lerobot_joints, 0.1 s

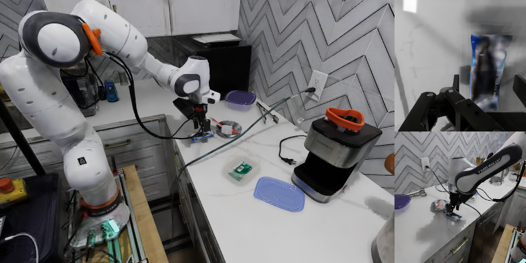R joints 4 -9 10 -139 3 133 9, 459 117 47, 1 1 -100, -5 100 1, 70. Camera 116 -560 583, 36 74 -58, 89 -45 -2
{"j1.pos": 3.6, "j2.pos": -9.5, "j3.pos": 10.3, "j4.pos": -139.4, "j5.pos": 2.8, "j6.pos": 132.9, "j7.pos": 8.5, "grip.pos": 80}

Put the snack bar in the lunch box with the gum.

{"j1.pos": 3.4, "j2.pos": -4.8, "j3.pos": 11.1, "j4.pos": -137.6, "j5.pos": 0.6, "j6.pos": 135.0, "j7.pos": 12.1, "grip.pos": 79}
